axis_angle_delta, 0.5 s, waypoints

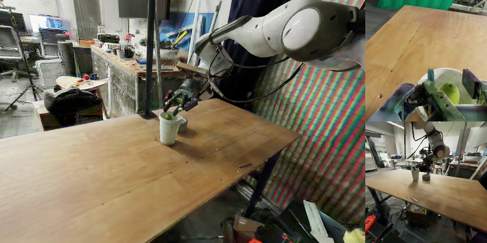R 635 37 143, -28 85 -44, 95 32 2, 39. Camera 130 395 411, 69 -58 -45, -60 -79 11

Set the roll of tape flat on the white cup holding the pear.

position: -0.1 -1.5 2.7; rotation: -0.85 -0.45 0.28 6.9; gripper: 3.4
